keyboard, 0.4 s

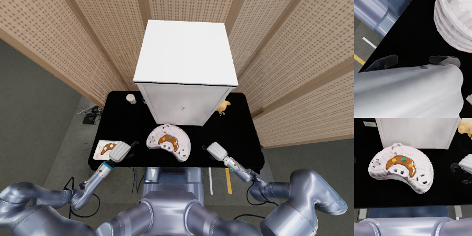R 226 760 48, -23 97 -12, -62 -6 78, 57, tips 4 94 121, -6 141 141, -14 88 86, -30 82 72, -47 87 66. L -266 714 69, 38 92 12, 35 -27 90, 70, tips -14 95 130, -8 150 141, 8 84 88, 24 83 75, 41 91 65. Camera 901, 2 93 37, 100 -2 0

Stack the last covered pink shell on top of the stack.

R> z7 L> a14 r2 s4 z7
